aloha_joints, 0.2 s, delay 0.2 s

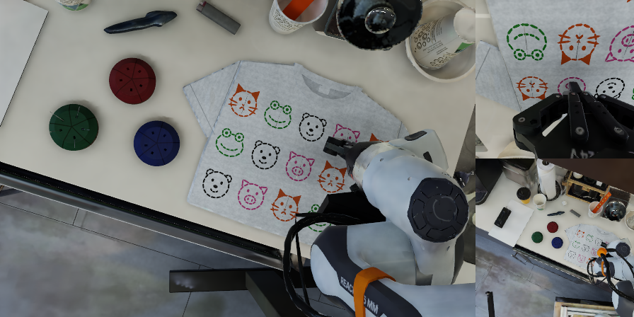R joints 14 19 -16 -152 -8 185 25, 469 -21 198, 23 -8 -97, 32 95 0, 2. Camera 439 300 1010, 1 -15 -99, 1 -99 15
[0.252, 0.324, -0.282, -2.660, -0.134, 3.228, 0.440, 0.02]

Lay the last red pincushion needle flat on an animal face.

[0.252, 0.323, -0.282, -2.660, -0.134, 3.228, 0.441, 0.19]
